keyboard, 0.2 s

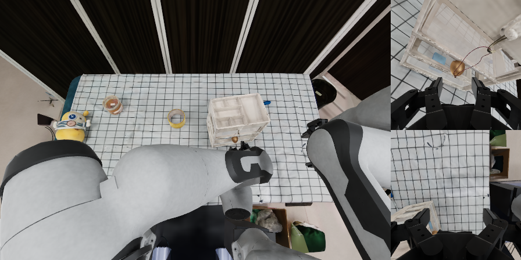R 359 555 148, 1 100 0, -7 0 -100, 85. L 182 745 212, 20 62 76, 75 -59 29, 47. Camera 874, 0 93 36, 100 0 0

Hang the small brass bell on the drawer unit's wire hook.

L> d2 r1 s6 z9
